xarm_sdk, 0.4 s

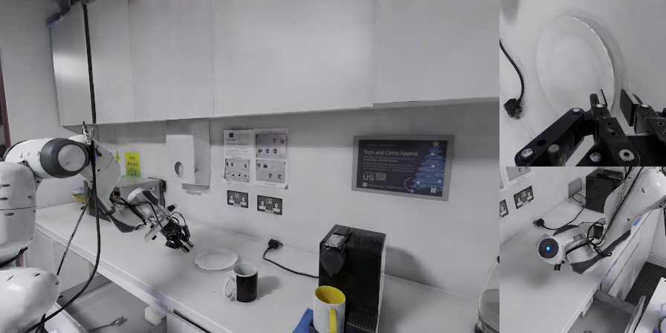R 589 50 64, 37 -59 -72, -37 61 -70, 23. Camera -84 -778 559, 80 59 -12, 59 -81 0
arm.set_servo_cartesian([589.1, 50.1, 63.8, -135.8, 0.3, -148.5])
arm.set_gripper_position(223)

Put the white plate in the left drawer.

arm.set_servo_cartesian([595.4, 52.7, 59.4, -134.7, 0.0, -147.9])
arm.set_gripper_position(226)
